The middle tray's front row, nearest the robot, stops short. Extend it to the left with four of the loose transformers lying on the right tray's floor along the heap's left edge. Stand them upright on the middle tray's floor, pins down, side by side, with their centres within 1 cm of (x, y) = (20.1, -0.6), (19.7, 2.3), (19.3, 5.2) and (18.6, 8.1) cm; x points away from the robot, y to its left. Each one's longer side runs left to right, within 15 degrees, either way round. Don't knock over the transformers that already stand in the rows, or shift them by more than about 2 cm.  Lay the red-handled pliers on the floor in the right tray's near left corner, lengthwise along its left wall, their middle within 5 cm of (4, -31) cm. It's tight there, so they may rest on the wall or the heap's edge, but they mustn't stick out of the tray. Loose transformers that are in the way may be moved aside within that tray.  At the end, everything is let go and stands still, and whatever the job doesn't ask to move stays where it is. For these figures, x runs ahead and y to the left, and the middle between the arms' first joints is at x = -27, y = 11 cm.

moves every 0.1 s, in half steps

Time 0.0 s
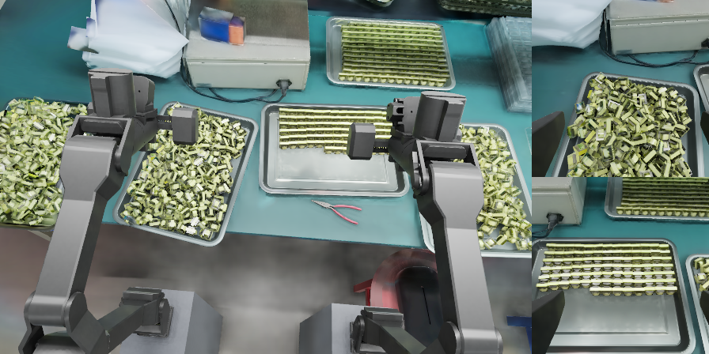C564 R564642348504564576600498496087 L450642356508564576599500490086

R513510506496510505500
R526520511489518510500
R552542520479538519500
R574556525474554524500
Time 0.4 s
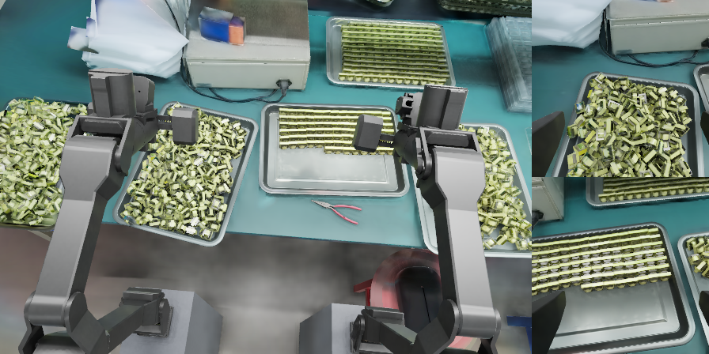C564 R571648351511573568597505478086 L450643356508565576599500490086

R596574524470572529500
R611584521468582530500
R619592508468590528500
R619596497467592525500
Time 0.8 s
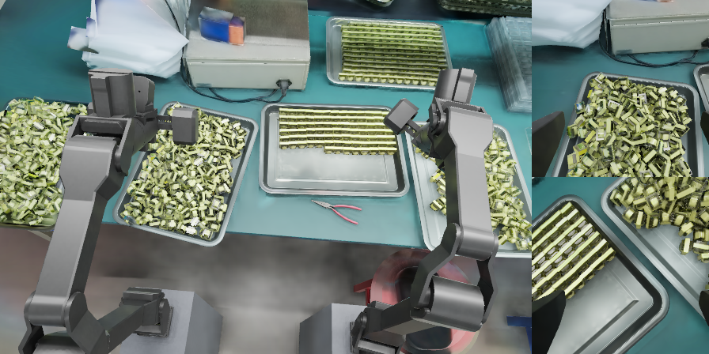C564 R593666353528589537567509426086 L450643356508565576599500490086

R610594487472588519500
R601586478475582513500
R580572476480566507500
R562556477483552504500
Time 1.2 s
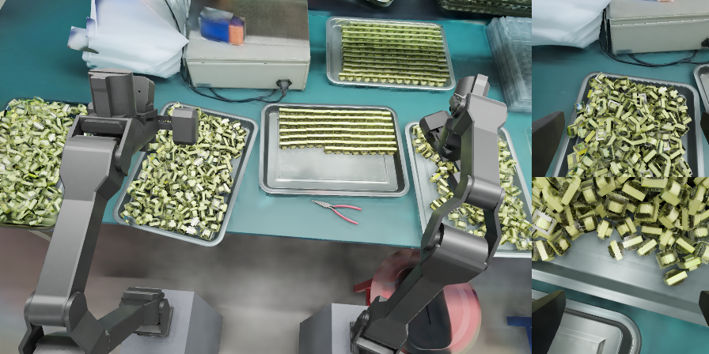C564 R611681348532594506523499403086 L450643356508565576599500490086

R537532485491530501500
R516514494497514501500
R504502500
hold
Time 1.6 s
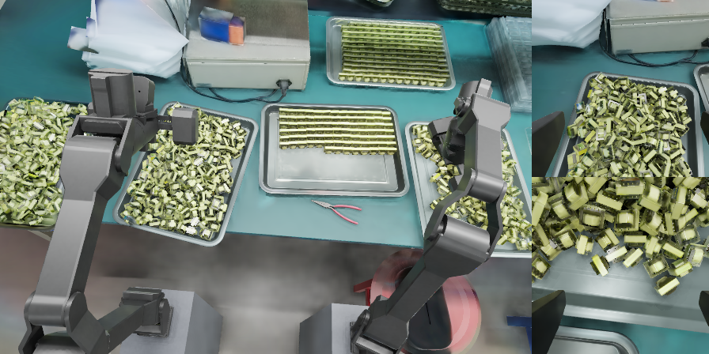C564 R615686346532595498510495401086 L450643356508565576599500490086

hold
hold
R500508496503510503460
R502514490505520509460
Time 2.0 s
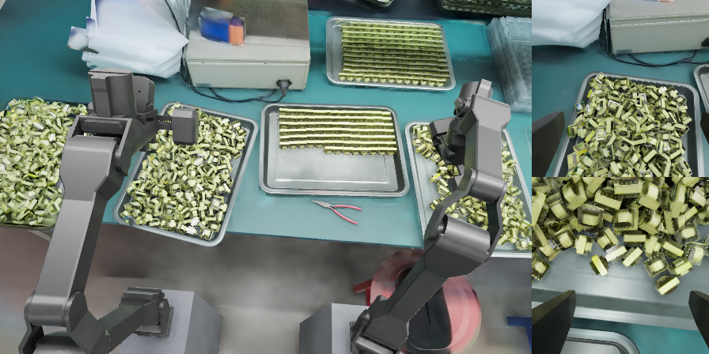C564 R615686345531595498506496400062 L450643356508565576599500490086

R501526478508542517460
R498532473512558523473
R498538469512572527495
R498538464512578529500
